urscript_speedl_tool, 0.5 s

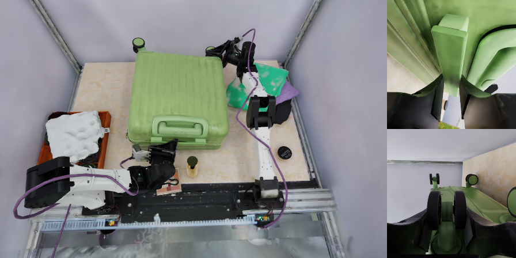R 88 788 817, -85 6 52, 7 100 1, 45. L -67 811 355, 12 27 96, 13 -96 25, 24. Camera 956, 1 89 46, 100 -1 0

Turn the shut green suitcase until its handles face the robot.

speedl(in_tool([0.000, 0.000, -0.001, 0.00, 0.00, 0.00]), a=5) # right
rq_move(250) # right
speedl(in_tool([0.000, 0.000, 0.000, 0.00, 0.00, 0.00]), a=5) # left
rq_move(255) # left
